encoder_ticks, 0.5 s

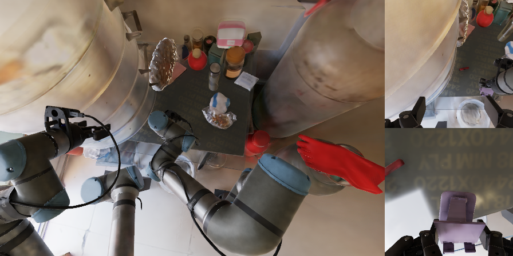R joints -26 -96 -124 -50 92 82, 312 37 602, -1 0 -100, -31 -95 0, 60. L joints -63 -35 -114 -95 78 24, 261 229 954, 50 0 -87, 0 -100 0, 88. Camera 157 -179 1573, 22 11 -97, 16 -98 -8
1750,955,642,1481,3090,2981,60,1331,1648,754,969,2935,2322,88

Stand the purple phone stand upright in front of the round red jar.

1704,913,690,1475,3088,3050,19,1331,1648,754,969,2935,2322,88
